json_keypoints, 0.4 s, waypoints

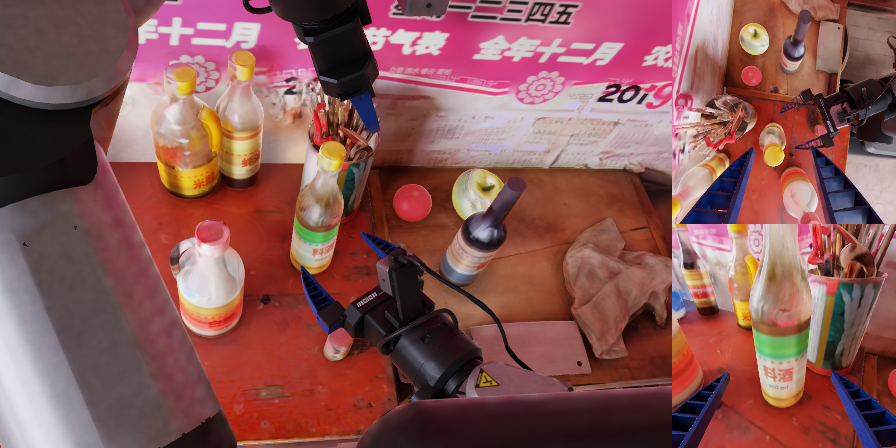R 417 54 82, 84 49 -22, 50 -87 0, 101. L 463 64 338, -5 -43 -90, -98 -14 12, 54. Camera 9 218 825, 52 -19 -83, -10 -98 16
{"right": {"points": [315.9, -4.7, 109.2, 386.9, 106.3, 82.2, 447.6, 1.1, 82.3]}, "left": {"points": [468.3, 115.4, 446.1, 426.4, 58.9, 342.1, 499.2, 69.2, 333.5]}}

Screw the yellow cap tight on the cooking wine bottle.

{"right": {"points": [316.0, -4.7, 109.3, 387.0, 106.4, 82.3, 447.7, 1.0, 82.4]}, "left": {"points": [465.0, 88.8, 410.3, 426.3, 64.3, 293.4, 497.5, 84.4, 289.1]}}
